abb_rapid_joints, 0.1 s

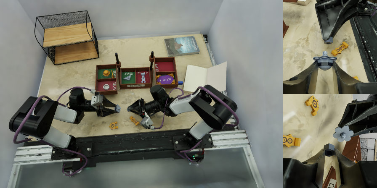R joints 41 88 22 29 -53 -101, 178 -1 78, -16 92 -36, 29 39 87, 20. L joints -17 90 13 54 73 21, 189 80 87, -2 -99 -11, -100 1 2, 28. Camera -166 -35 902, 47 -3 -88, -8 -100 -1
T_ROB_R: MoveAbsJ [40.7,87.6,22.2,29.0,-52.9,-101.0], vmax, fine, tool0;
T_ROB_R: g_MoveTo 19.7;
T_ROB_L: MoveAbsJ [-16.6,89.6,12.6,54.1,72.6,21.5], vmax, fine, tool0;
T_ROB_L: g_MoveTo 27.7;

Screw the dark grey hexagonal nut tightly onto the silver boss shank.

T_ROB_R: MoveAbsJ [41.3,88.2,24.1,33.7,-54.4,-100.5], vmax, fine, tool0;
T_ROB_R: g_MoveTo 0.0;
T_ROB_L: g_MoveTo 0.3;
